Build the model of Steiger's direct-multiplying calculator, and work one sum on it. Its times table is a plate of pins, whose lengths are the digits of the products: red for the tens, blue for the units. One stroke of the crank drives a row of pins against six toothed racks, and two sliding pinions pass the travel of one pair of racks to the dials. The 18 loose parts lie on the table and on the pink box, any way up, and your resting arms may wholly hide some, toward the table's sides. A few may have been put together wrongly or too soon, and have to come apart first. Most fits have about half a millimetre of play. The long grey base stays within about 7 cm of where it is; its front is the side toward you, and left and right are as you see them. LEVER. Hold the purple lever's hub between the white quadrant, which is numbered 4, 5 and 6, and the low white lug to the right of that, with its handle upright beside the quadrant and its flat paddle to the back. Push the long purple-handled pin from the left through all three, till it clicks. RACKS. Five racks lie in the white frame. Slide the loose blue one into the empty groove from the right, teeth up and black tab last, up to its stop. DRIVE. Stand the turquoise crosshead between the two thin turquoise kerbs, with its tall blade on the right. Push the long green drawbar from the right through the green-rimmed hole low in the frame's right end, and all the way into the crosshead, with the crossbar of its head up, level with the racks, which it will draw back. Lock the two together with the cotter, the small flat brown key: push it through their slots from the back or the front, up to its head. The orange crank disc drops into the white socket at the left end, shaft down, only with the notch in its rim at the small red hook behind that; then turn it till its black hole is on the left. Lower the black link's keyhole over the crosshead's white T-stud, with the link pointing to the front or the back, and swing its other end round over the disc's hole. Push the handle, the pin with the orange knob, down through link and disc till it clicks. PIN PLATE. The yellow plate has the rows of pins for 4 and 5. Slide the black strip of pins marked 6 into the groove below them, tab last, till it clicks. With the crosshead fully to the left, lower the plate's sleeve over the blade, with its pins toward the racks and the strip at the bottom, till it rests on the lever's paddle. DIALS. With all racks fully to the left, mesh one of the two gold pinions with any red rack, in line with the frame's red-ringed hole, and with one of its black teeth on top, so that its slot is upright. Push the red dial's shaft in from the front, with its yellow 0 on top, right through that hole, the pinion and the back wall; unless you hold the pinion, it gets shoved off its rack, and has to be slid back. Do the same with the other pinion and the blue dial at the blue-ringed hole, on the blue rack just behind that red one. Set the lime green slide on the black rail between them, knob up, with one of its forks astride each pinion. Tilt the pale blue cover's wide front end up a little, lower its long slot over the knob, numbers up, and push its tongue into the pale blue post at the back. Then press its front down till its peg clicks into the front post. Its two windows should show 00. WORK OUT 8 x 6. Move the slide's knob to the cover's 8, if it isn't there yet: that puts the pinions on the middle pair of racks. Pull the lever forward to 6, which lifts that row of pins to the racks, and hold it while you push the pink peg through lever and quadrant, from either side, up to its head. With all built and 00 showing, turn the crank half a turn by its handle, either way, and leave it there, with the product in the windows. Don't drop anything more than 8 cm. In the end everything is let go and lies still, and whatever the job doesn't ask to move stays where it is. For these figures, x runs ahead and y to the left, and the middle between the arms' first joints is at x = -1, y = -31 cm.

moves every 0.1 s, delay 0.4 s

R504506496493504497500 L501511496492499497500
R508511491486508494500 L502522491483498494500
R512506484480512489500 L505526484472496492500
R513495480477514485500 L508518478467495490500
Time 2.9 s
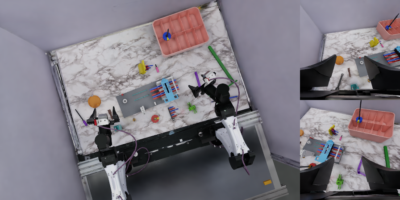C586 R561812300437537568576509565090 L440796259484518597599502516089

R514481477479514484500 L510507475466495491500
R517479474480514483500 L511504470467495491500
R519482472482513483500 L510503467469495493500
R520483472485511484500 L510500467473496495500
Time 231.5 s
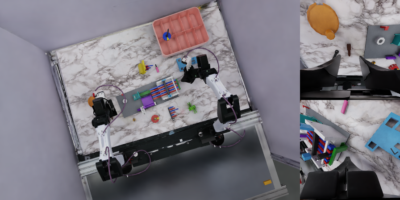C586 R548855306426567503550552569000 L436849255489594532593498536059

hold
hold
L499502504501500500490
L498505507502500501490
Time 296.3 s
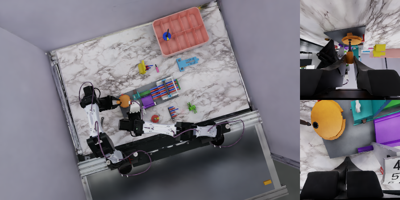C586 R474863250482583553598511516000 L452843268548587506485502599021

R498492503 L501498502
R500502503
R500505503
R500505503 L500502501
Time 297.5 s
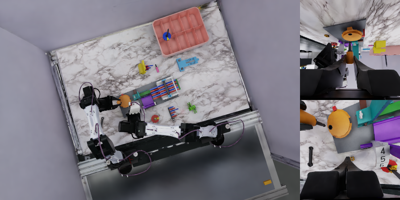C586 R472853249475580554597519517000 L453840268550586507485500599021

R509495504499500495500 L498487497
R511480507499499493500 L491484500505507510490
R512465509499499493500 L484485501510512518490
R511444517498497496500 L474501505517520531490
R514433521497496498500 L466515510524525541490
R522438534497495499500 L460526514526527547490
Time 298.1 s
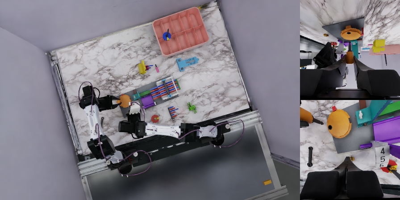C586 R473853249476580554597517517000 L452838269549587509485499599021

R527441541496494502500 L456534515525526550490
R533453543496493503500 L450533518523523552490
R536462542496492504500 L446528523523521554490
R534474535497492504500 L445519524523517555490
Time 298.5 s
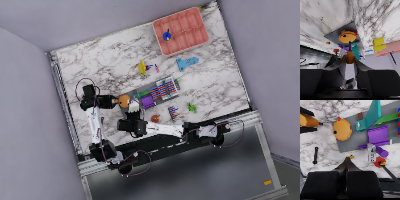C586 R473839255477581555597515519000 L447837271526595518508479597021

R529483529497492505500 L446511524524515556490
R523489522498493506500 L449504518522510554490
R518492517498493507500 L452498513521507551490
R513492513499494507500 L455492507519503547490
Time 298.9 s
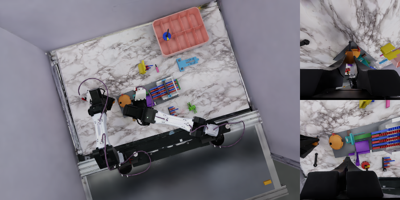C586 R484831270478582553597514519000 L440847272496595531537473589021

R509492511499495507500 L459488502518500543490
R506491506499496507500 L465486497516497538490
R505490504499497506500 L470485494515496533490
R501487501499497507500 L477493494513495525490
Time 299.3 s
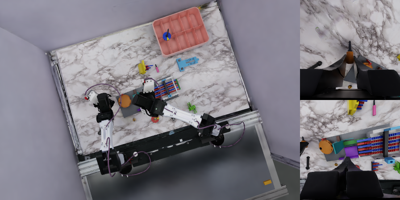C586 R495834278479583551597511521000 L431854272464580547560482578021

R497483500499497507500 L482501495510495518490
R495482499499497507500 L486506496506495512490
R495481499499497507500 L489512495502496508490
R496482499499497507500 L491510494501496506490
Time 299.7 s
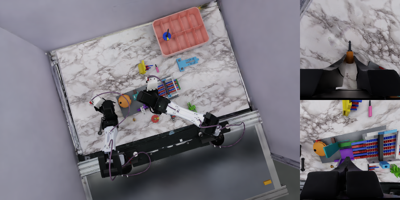C586 R499837281480583551597511521000 L425857268443560556567495574021

R496482499498498507500 L492506494501496506490
R496483499499498506500 L492502495501496506490
R497489499499499504500 L491501496501496505490
R498496500 L491502495501496505490
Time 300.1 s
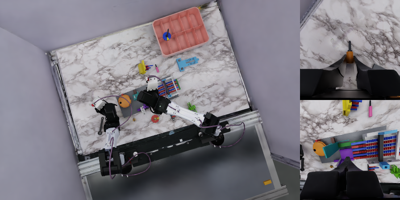C586 R499837281478583551597512522000 L424859268440556557567497574021

L491502494500496505490
L492502495500497504490
L494500497500498503490
L496498499
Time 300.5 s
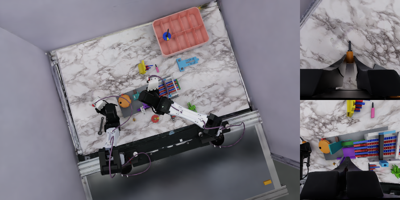C586 R498833280473583549596517524000 L424860268439555557567497574021

L497499500
hold
hold
hold
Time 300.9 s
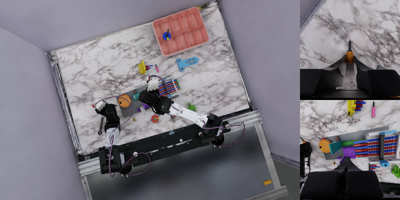C586 R498833280472583549595517524000 L423860266436553556565499576021

L501501499
L501501499
L501501499
L501501499
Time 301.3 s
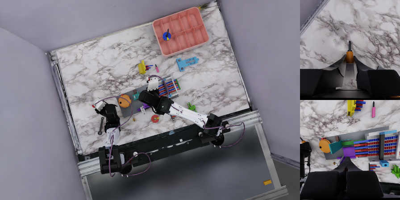C586 R498833280472583549595518524000 L422860267435552556565499576021

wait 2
R500502500
L501503500
R500502500 L501504500
R501502500 L501506500
R501502500 L501506501
R501502500 L501504502
R501502500 L501501503
R501502501 L501500503
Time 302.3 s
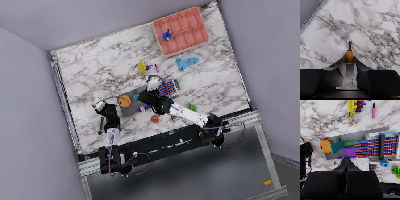C586 R498832280472582549595518524000 L422861266435552556565500576021

R501502501 L501500503
R501502501 L500500503
L500500502
hold
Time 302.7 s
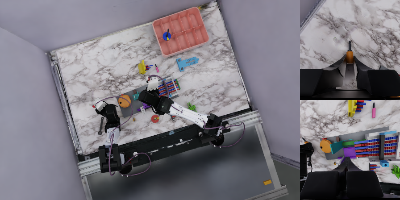C586 R498832280472582549595518524000 L422862266435553555565501576021

hold
hold
L499500499500499500514
L498500498500499500514
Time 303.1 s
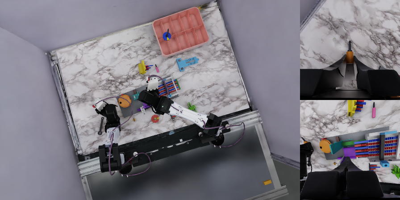C586 R498833280472583549595518524000 L422862266436552556565500576021

L498500498499499500513
L498500499
L502498496
L506495494499500500500
L512490488
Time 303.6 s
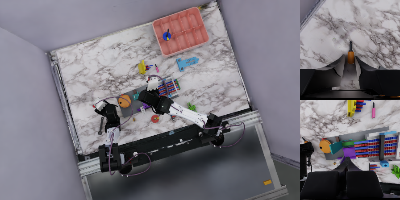C586 R498833280472583549595518524000 L422862266436552556566500576033

L516485481
L517483481
L513484483
L505493485498496501500
L501500486497496501500
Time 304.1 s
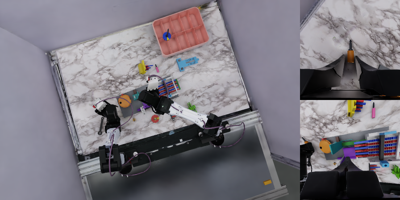C586 R498833280472583549595518524000 L424861265437553556566500575033

L498502488497496501500
L498500491498497501500
L499498494498497501500
L499498494
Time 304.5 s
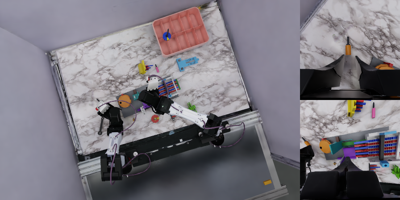C586 R498833280472583549595518524000 L429856263437552559567498574033

L499497495
L499496498
L499496500
L500498501
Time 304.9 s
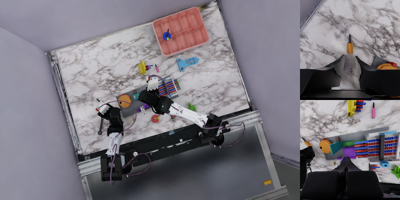C586 R498833280472583549595518524000 L428858261437553556566499575033

L500499502
L500498503
L500498503
L500498503
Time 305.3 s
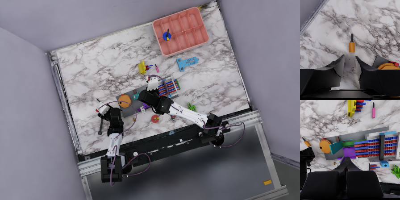C586 R498833280472583549595518524000 L428857260435553554565501576033

L500498503
L500498503
L500498503
L500499503
L505499494498500500500
L509500484494500500500
L516496474486505500511
L520493466480510501511
L512497467470518500523
L503504470461526499516
L494511472455532496511
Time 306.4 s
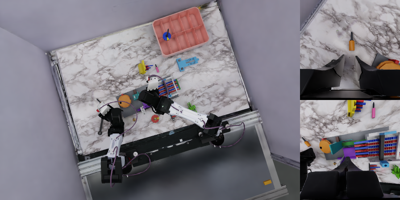C586 R498833280472583549595518524000 L430857258436554554566503575035

L490515470453536493500
L493514469456538489500
L497511469460540485500
L501506471467538482500
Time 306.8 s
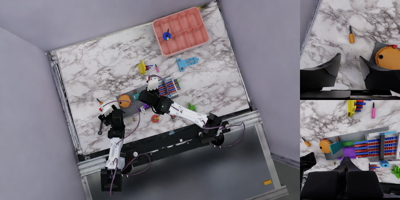C586 R498833280472583549595518524000 L432851253445567550578519560059

L502501473473537480500
L505499475479534479500
L506497477484531478500
L507496482489527480500
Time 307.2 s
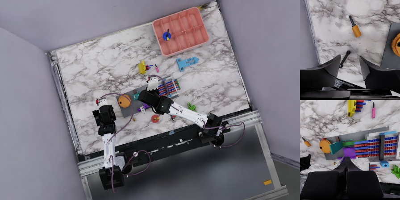C586 R498833280472583549595518524000 L427851248462584538591527531059

L507496486492524481500
L507502492496519484500
L506508496497514486500
L508514497497509489500
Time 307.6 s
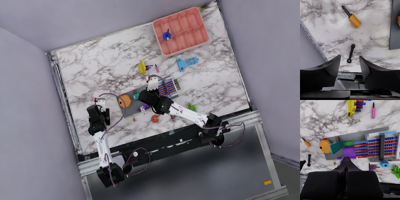C586 R498833280472583549595518524000 L424848244483594530599517503059

L510515497497506491500
L510511498498504493500
L509508498499503494500
L509508498499502494500
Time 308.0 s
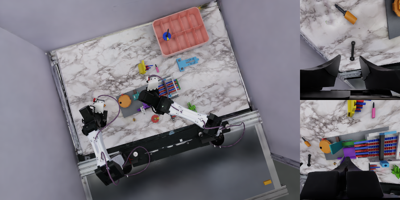C586 R498833280472583549595518524000 L422847242496596528599507488059

L508508498499502494500
L508508498499502494500
L508508498499502494500
L508507498499502495500
L506505497499501496500
L504504496
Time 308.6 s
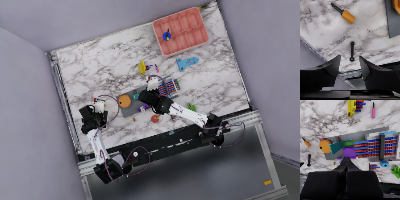C586 R498833280472583549595518524000 L422849242499596527599505486059

L503503496
L502503495
L501503496
L500502496
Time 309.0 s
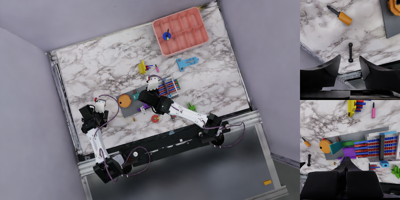C586 R498833280472583549595518524000 L424850243503596527599501484059

L499501497
L499500498
hold
hold
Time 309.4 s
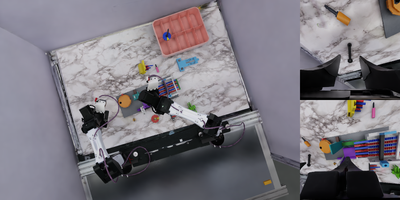C586 R498833280473583549596517524000 L425850242504596527599500484059

hold
hold
hold
hold
hold
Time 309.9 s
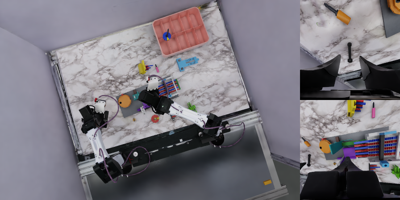C586 R498833280473583549596517524000 L425850242505596526599500485059

L499503504501500501490
L498507508502500502489
L498514511503500502484
L497520514503500502491
L496522515503499502494
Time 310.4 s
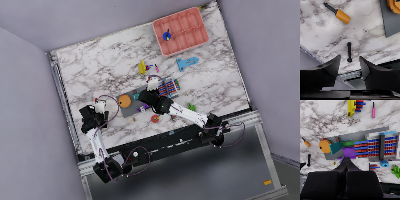C586 R498833280473583549596517524000 L425850242505596526599499485058

L497523516504499502500
L498520515504499503500
L499517514504499503500
L499512513503499502500
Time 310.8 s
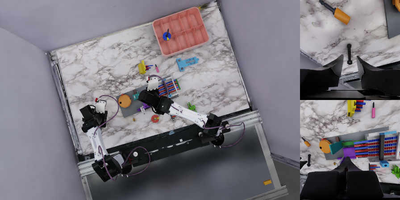C586 R498833280473583549596517524000 L424856242506597524599498485041

L499509511502499502500
L499505509502499502500
L499502507502499502500
L499500507503499502500
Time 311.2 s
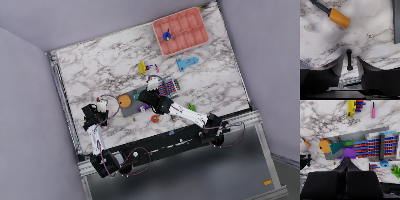C586 R498833280473583549596517524000 L425862243506597524599498484041

L499499507503499502500
L499499506502499502500
L499499507502499502500
L499499506502499502500
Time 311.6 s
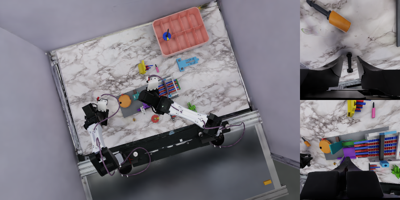C586 R498833280473583549596517524000 L425864244506597524599498484041

L499499505
L499499503
hold
hold
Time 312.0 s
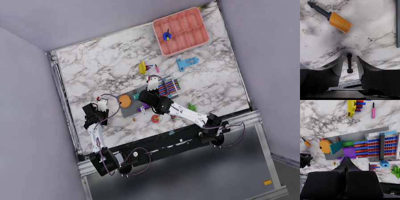C586 R498833280473583549596517524000 L425864244506597525599498484041

hold
hold
L500499499500500500460
L500499499500500500460
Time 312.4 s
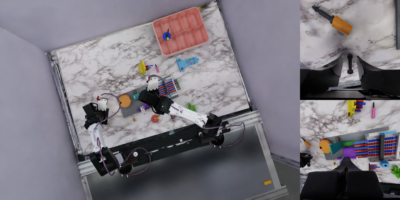C586 R498833280473583549596517524000 L425864245504597526599500485041

L500499499500500500473
L500499499500500500484
L500499499500500500484
L500500499500500500484
